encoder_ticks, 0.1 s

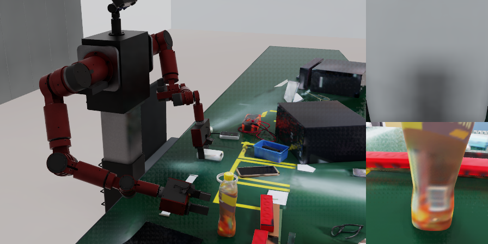R joints 112 -66 64 61 -13 5 -136, 576 -503 103, 96 21 -21, 21 -98 0, 78. L joints -113 -121 151 -62 0 96 -67, 395 59 25, 14 1 -99, 2 -100 -1, 63. Camera 943 -1741 866, -32 88 -34, 94 34 0
3321,1297,2776,2743,1896,2100,500,78,761,675,3772,1344,2051,3144,1287,63

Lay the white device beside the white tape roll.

3314,1333,2711,2771,1900,2124,524,78,745,682,3770,1310,2032,3172,1330,23
